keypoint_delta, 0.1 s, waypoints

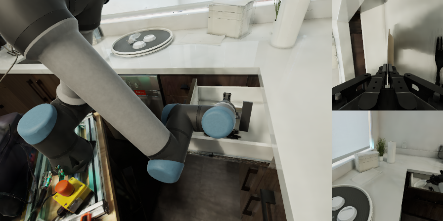R 167 467 487, 32 56 77, -21 83 -52, 3. Camera 420, -11 67 73, 99 16 0

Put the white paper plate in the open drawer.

R496527491495518491496509494
